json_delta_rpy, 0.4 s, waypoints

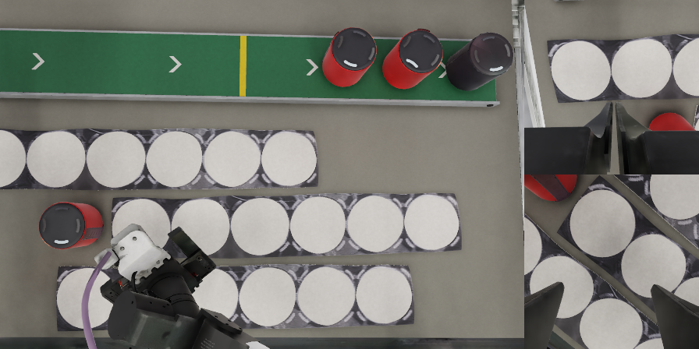R 232 127 122, 53 44 -72, 63 -78 -1, 91. L 400 408 143, 56 -2 -83, -1 -100 1, 5. Camera 303 -12 878, 10 -3 -99, 1 -100 3

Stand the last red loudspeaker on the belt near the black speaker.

{"right": {"position": {"x": 16.9, "y": 62.4, "z": 3.9}, "rotation": {"roll": 4.8, "pitch": -6.4, "yaw": 0.5}, "grip": 1.00}, "left": {"position": {"x": 21.1, "y": 16.2, "z": 8.2}, "rotation": {"roll": 0.6, "pitch": -5.6, "yaw": -3.2}}}
